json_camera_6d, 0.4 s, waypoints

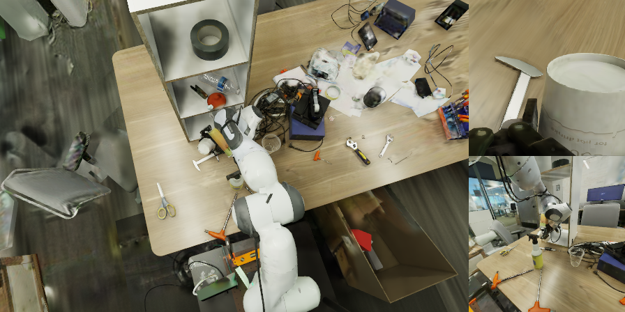R -142 -48 1354, -68 41 60, -65 -72 -25, 70. Camera 1427, 2 -27 -96
{"arm": {"position": [-0.142, -0.048, 1.354], "rotation": [-0.336, 0.559, -0.758, -0.647, -0.722, -0.245], "gripper": 0.070}}

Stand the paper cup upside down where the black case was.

{"arm": {"position": [-0.215, -0.012, 1.360], "rotation": [-0.272, 0.056, -0.961, -0.373, -0.926, 0.051], "gripper": 0.069}}
